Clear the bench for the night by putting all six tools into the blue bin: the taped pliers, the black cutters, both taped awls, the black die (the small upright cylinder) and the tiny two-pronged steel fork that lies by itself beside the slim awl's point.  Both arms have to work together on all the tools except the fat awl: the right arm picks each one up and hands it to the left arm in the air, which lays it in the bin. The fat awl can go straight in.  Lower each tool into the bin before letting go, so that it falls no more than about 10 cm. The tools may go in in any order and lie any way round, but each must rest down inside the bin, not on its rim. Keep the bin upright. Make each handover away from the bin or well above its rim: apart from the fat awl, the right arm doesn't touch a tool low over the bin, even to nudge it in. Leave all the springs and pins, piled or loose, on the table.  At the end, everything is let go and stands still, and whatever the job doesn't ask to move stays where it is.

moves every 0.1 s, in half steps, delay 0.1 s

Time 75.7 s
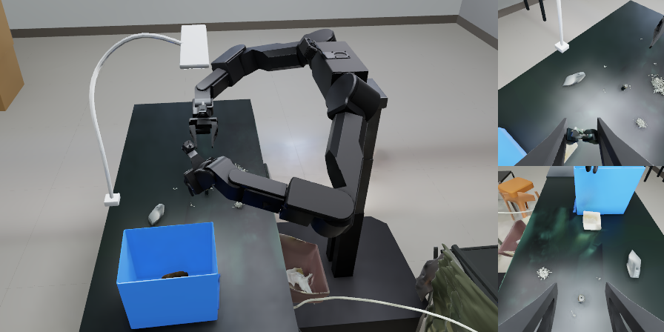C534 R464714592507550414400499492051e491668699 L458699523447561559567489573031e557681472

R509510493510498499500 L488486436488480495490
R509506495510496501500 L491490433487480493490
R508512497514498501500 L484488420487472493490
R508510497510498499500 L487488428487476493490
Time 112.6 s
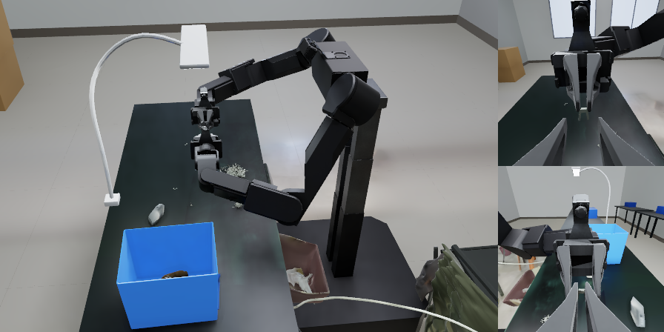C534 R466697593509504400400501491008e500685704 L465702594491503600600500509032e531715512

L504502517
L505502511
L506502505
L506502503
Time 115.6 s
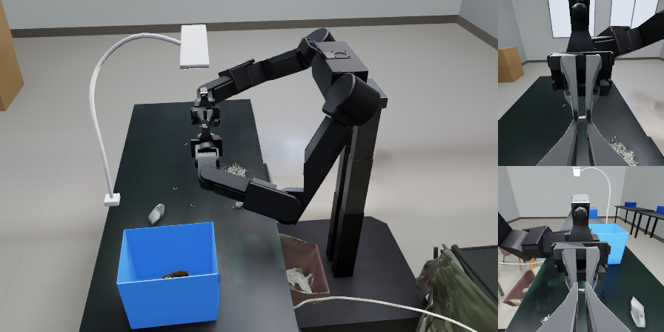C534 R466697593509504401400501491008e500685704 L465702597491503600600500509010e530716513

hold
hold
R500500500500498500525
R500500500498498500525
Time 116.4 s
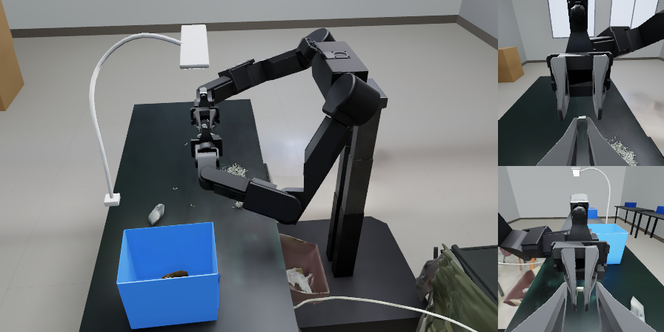C534 R465697594509504400400501491031e500685704 L465702597491503600600500509010e531715512

R502498496
R502498500 L501500470
R502498502 L504500440
R499498506 L497504415492490495500
R499498510 L489506410487482491500
R497500510 L498502438488486495500
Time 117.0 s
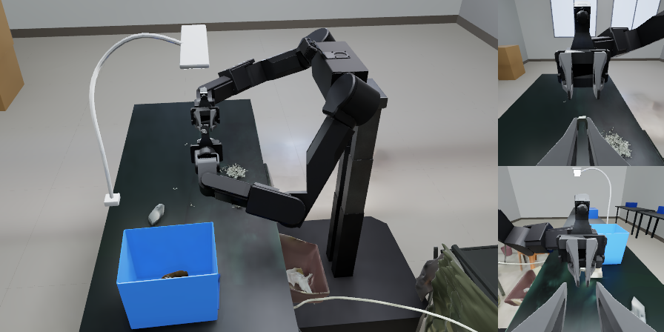C534 R466697594510504401401501490031e500685704 L465702586488504599599498512010e533713506

R497500514 L502500444488486495500
R494500518 L500504438487482489500
R492500517 L503504450489486493500
R490500521 L501506448486486495500
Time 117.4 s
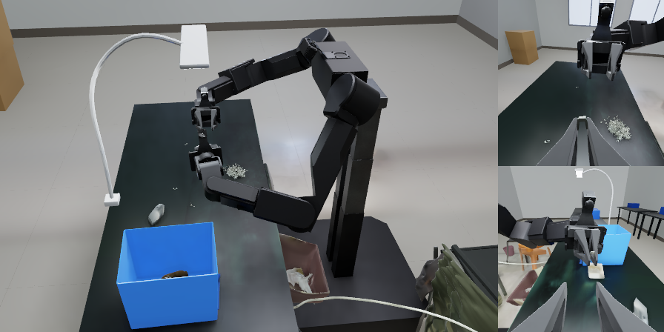C534 R467697594511503401401501489031e500685704 L463702574477513596597493524010e539708496

R490500523 L498504443487482491500
R490500523 L503500452491488493500
R490500523 L502502442487484493500
R490500523 L496502441487480489500
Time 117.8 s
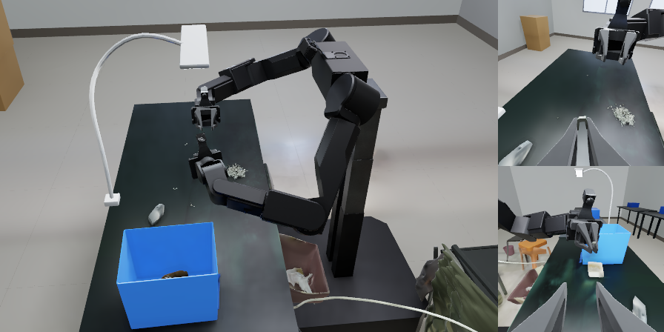C534 R466697596511503401401501489031e501684705 L462703564467523592593490536010e544704489

R490500521 L504500456490488495500
R488500523 L499500446488486495500
R490500523 L498502439485482488500
R490500523 L503502452489488493500
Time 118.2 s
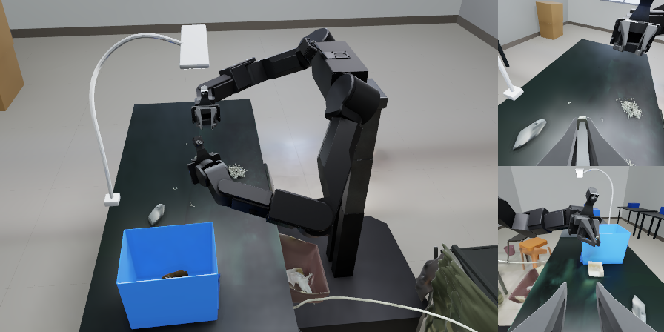C534 R466697597511503401401501489031e501684706 L460703554459532585587487547010e548700485

R490500523 L499500446488484495500
R491500525 L496504441487480489500
R490500523 L504504456489488493500
R487500525500504502524 L499496446488486495500
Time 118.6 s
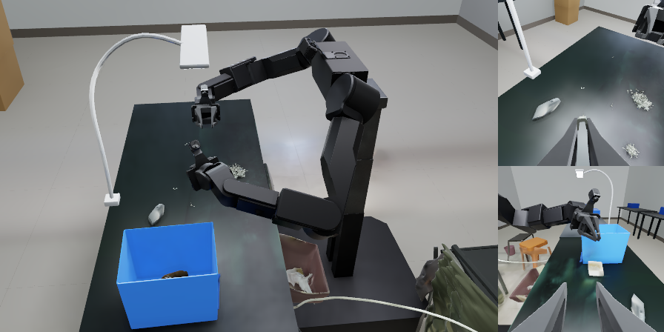C534 R466696599511503401401501489031e502683707 L459704543452542577580486558010e552696480

R489500525500504502524 L496500439487480491500
R490502523502504500514 L501500452489486493500
R491504525 L501498446489486493500
R493504527 L498504441487482489500
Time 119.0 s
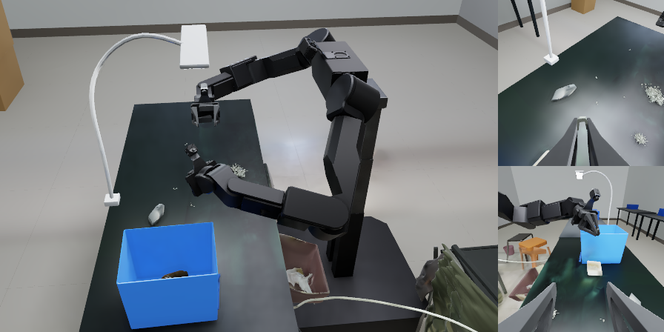C534 R466696601511503401401500489054e503683708 L457704533446550568572487568010e556692477

R492504523 L499498454491486493500
R491504525 L497494447488486495500
R493502527 L494498437485482490500
R493504525 L495496447489486493500
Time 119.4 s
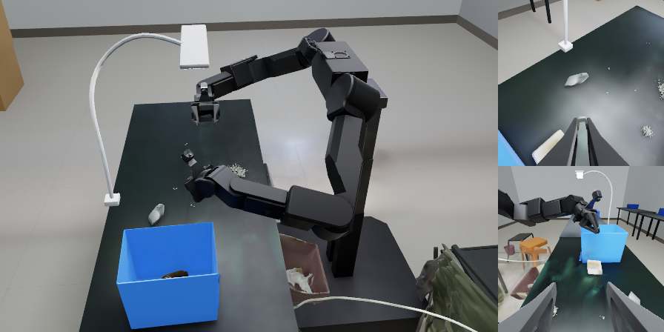C534 R466696603512503401401500488054e503682709 L457706523443559558564487576010e558689474

R491504527 L492488445488484495500
R493504527 L489494433485478490500
R493504525 L492494445488484495500
R491506527 L492492441488484495500e502490496
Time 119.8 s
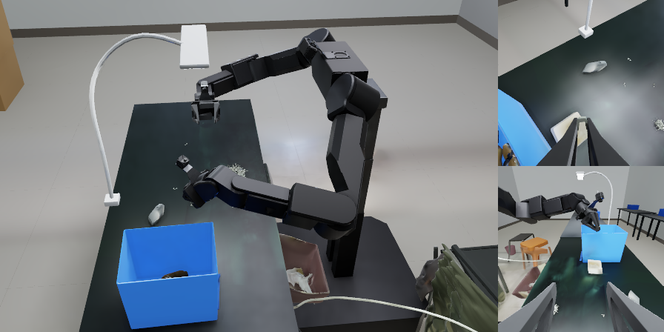C534 R466696606512502401401500488054e504681711 L456706513441567546554490584010e559685473

R495506530 L489500431487480491500
R495508528 L487492448492484495500
R493510527 L485492446490482495500
R495508528 L485498430487478491500
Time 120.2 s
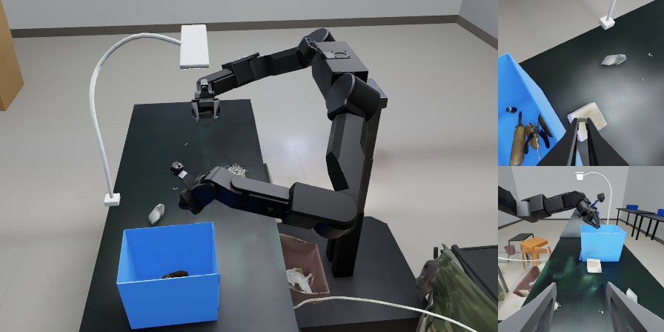C534 R465695608511502401401500489054e505681713 L454706503440573534544494590010e558684472

R495508526 L488498440491484493500
R493508529 L482502440493482493500
R495510528 L479510432491478489500
R495508528 L478506439495482491500
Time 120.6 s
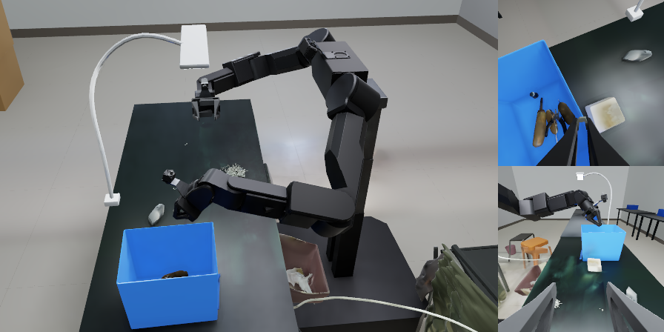C534 R465695611512502401401500488054e506680714 L451707491441578521531498595010e556682472

R495508528 L469512445498482496500
R495508528 L463524446499480494500
R495508528 L464524456501484492500
R495510530 L468532459501484494500
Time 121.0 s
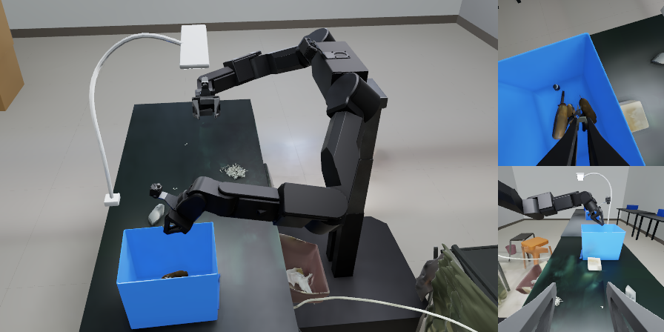C534 R466695613511502401401500489054e507680715 L446709479442581511519500598010e552681473

R495508532 L468546457501484494500
R495508526 L479544474503490494500
R495508526e517504514 L483550488500492496500
R497508528 L485556490498494496500
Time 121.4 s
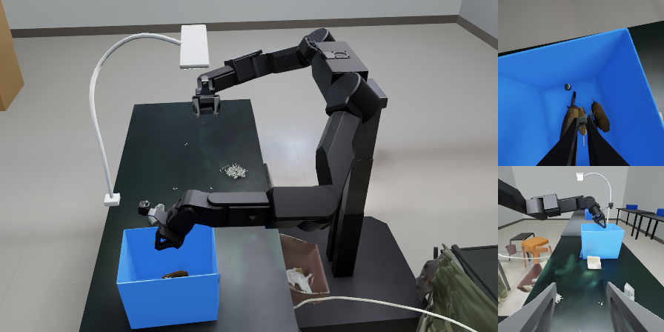C534 R465695616511502401401500489054e508679716 L441717472444583506510500599010e546682475

R495510530 L488574499503496494500
R493510531 L492578503
R493506525 L498550502
R496508522 L502550500501498494500
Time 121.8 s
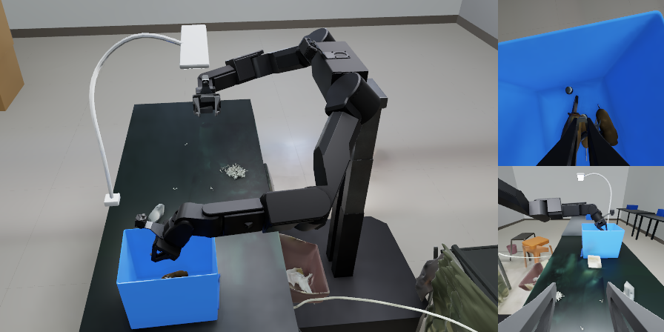C534 R465696619511502401401500489054e510680717 L438727471444583504508500600010e543684478

R498506522 L500552502
R498508522 L499556508
R496508520 L503544508
R496508518 L504538504501500494500
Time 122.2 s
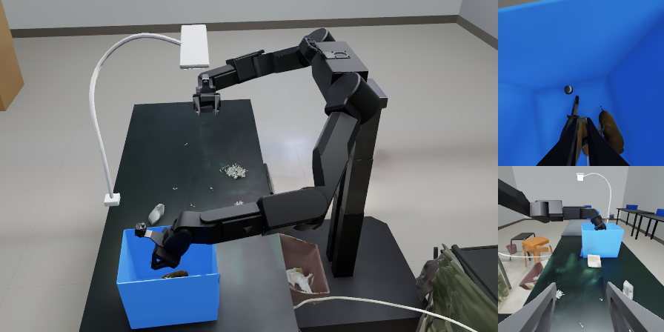C534 R465696620511502401401500489054e510679718 L437733471444583504507500600010e541686479

R496506518 L502534502
R496508520 L499532506
R496506520 L499526506
R496508518 L500522504498498498500
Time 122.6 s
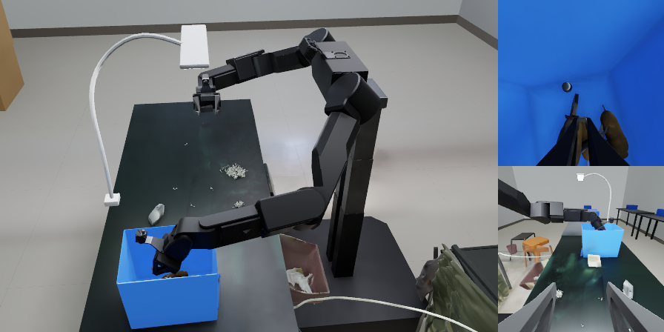C534 R465696621511502401401500489054e511679718 L438738471446584504507499600010e540687480

R496508516 L500524504
R496508516 L499526510
R496506516 L501524508
R498506516 L504518504500500496522
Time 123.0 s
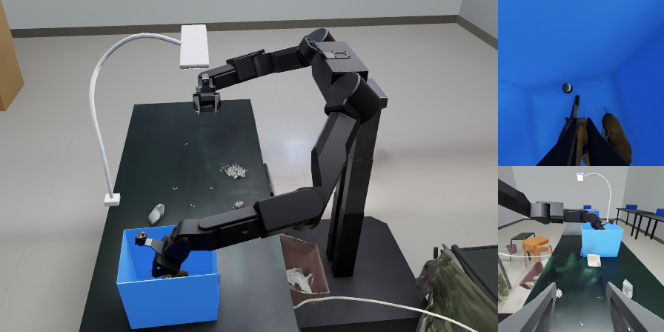C534 R465696621511502401401500489054e511679719 L437740470445584503505500600010e539687481

R499506512 L504514504500502496522
R499502506 L501512506500502498515
L499508506
L499506508
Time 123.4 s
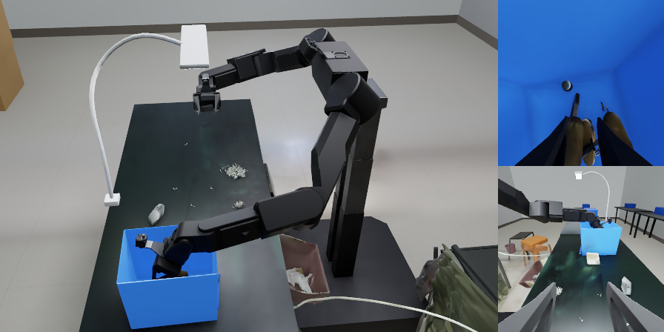C534 R465696623510503401400500490054e512679720 L437742470446584503506500600031e539687481

L499506508
L500504504
L502504502
hold
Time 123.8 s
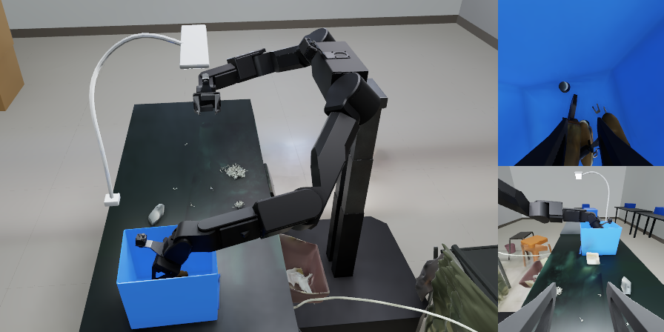C534 R465697623510503401400500490054e512679720 L437742471446584503506500600031e539688481

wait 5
L508478499500502498524
L518456500500502498524
L524420500500504502514
L533396489498504504500
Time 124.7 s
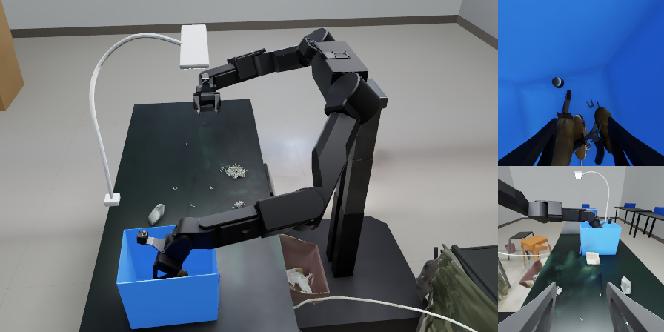C534 R465697623510503401400500490054e512679720 L440740473450586505508499600054e541687480

L535386490497506506500
L534390497498508504500
L534394499498508502500
L534392499498506504500
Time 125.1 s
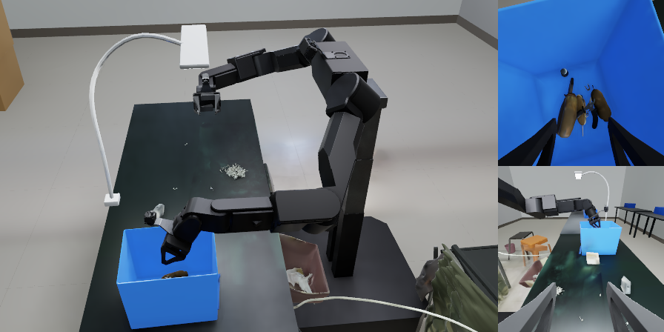C534 R465697623510503401400500490054e512679720 L447722473451587507512499599054e549682474

L530396497498504504500
L528402497498506504500
L512436497499504506500
L499458494497500508500
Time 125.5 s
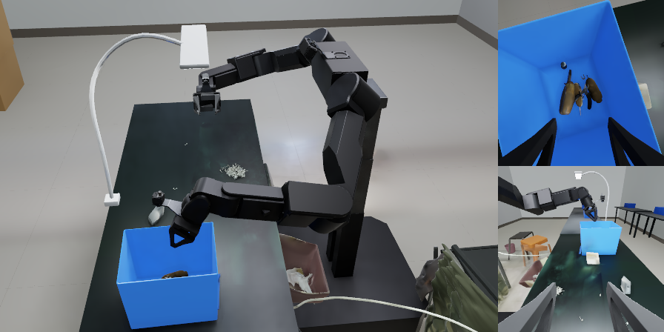C534 R465697623510503401400500490054e512679720 L454708473453588508515499599054e555677471

L498478496
L498482498
L498484496
L499484494
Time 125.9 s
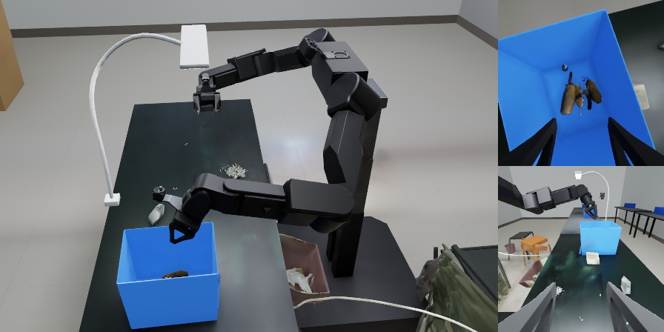C534 R465697623510503401400500490054e512679720 L454705473452587508515499599054e555676470

L499484494
L498486496
L500492498
hold
hold
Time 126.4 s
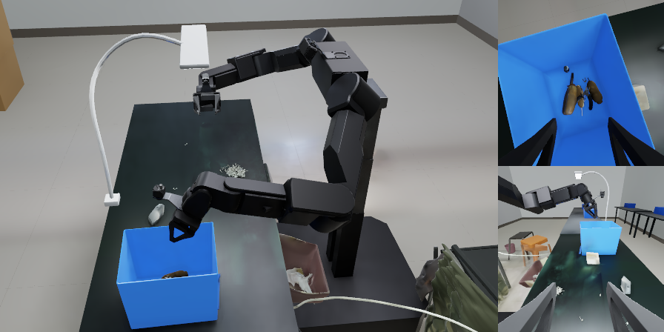C534 R465697623510503401400500490054e512679720 L454704473451587507515500599054e555676470

hold
hold
hold
hold
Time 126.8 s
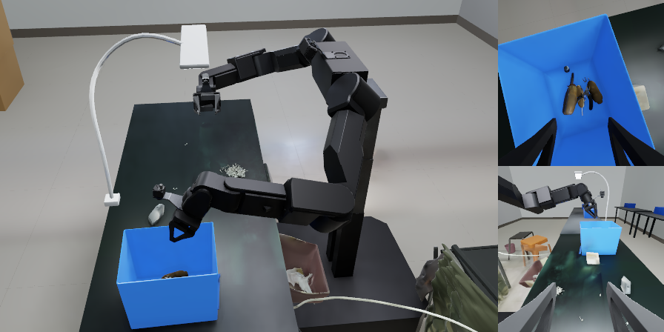C534 R465697623510503401400500490054e512679720 L454704472451587507515500599054e555676470

hold
hold
hold
hold
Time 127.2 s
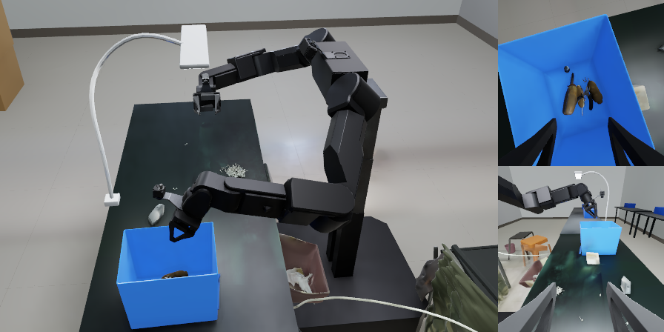C534 R465697623510503401400500490054e512679720 L454704472450587507515500599054e555676470

hold
hold
hold
hold
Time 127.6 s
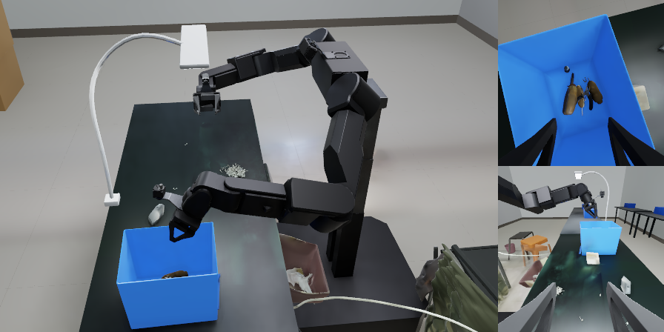C534 R465697623510503401400500490054e512679720 L454704472450587507515500599054e555676470

done
